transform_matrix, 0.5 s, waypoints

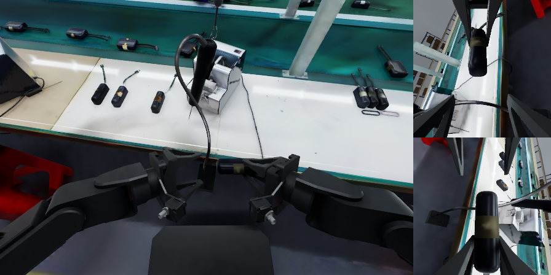R 361 -65 157, 57 67 -48, 64 1 77, 27. L 361 45 150, 41 -85 -33, -64 -1 -76, 66. Base. Camera 221 25 533, 50 0 -87, 0 -100 0
right matrix: -0.516 0.642 0.567 0.361 0.744 0.009 0.668 -0.065 0.424 0.767 -0.482 0.157; gripper: 0.027
left matrix: -0.647 -0.644 0.408 0.361 -0.523 -0.014 -0.852 0.045 0.555 -0.765 -0.328 0.150; gripper: 0.066
base: 0.000 0.000 0.000

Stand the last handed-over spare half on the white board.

right matrix: -0.532 0.632 0.563 0.358 0.737 0.018 0.676 -0.060 0.417 0.774 -0.475 0.160; gripper: 0.014
left matrix: -0.655 -0.637 0.405 0.360 -0.514 -0.017 -0.858 0.039 0.554 -0.770 -0.316 0.154; gripper: 0.067
